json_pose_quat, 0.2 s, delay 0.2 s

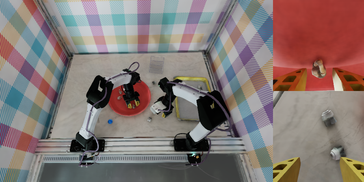R 190 -136 67, -24 29 -92, 80 59 -2, 51. L 255 33 23, -47 -19 -86, 34 -94 2, 33. Camera -168 -3 946, 50 2 -86, -1 -100 -2
{"right": {"position": [0.190, -0.136, 0.067], "rotation": [0.177, -0.444, -0.875, -0.078], "gripper": 0.051}, "left": {"position": [0.255, 0.033, 0.023], "rotation": [0.055, 0.952, 0.162, -0.256], "gripper": 0.033}}

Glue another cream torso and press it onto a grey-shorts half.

{"right": {"position": [0.171, -0.066, 0.052], "rotation": [0.235, -0.262, -0.930, -0.111], "gripper": 0.052}, "left": {"position": [0.255, 0.034, 0.024], "rotation": [0.054, 0.952, 0.162, -0.256]}}
